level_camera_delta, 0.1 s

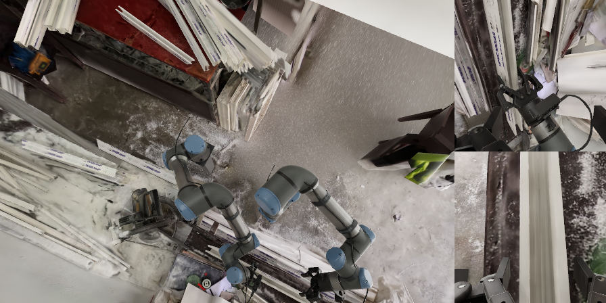R 166 1479 -442, 44 87 -22, -45 0 -89, 66. L 359 1210 -417, -64 69 -33, -34 -64 -69, 87. Camera 1518, 0 98 20, 100 0 0

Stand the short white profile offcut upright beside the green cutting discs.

R496484502500500500502 L500500500500500500501
